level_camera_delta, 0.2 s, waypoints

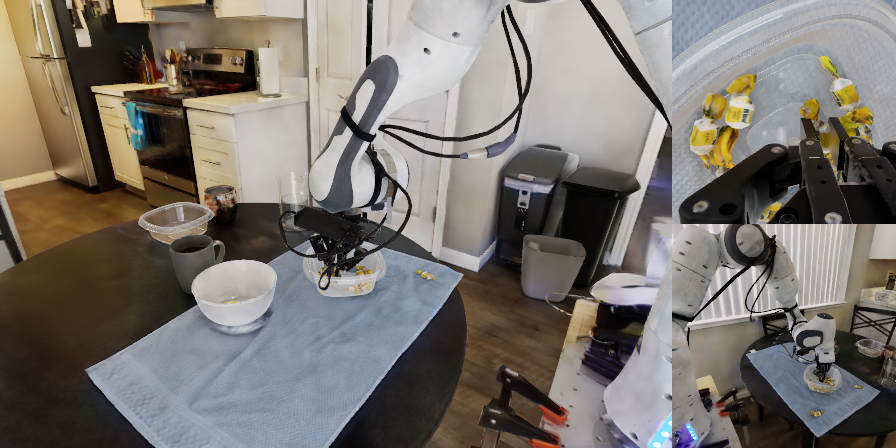R -9 481 782, -13 99 6, -89 -14 44, 13. Camera 502, 0 41 91, 100 1 0

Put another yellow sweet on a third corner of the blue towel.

R508456498500499499487
